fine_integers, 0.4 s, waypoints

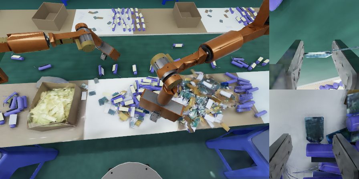R 463 -136 55, -1 0 -100, 52 85 0, 34. L 843 51 48, 35 -32 -88, 69 72 1, 23. Base. Head -6 62. Camera 296 -5 624, 47 -8 -88, -9 -100 4
46309,-13628,5455,-8471,-30205,53,3447,84326,5100,4806,10037,24752,-2386,2295,0,0,0,-1053,10801

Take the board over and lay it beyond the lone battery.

46131,-13238,4421,-8418,-30248,-34,3258,84089,4809,4510,10056,24735,-2509,1672,1,0,-1,-1038,10785
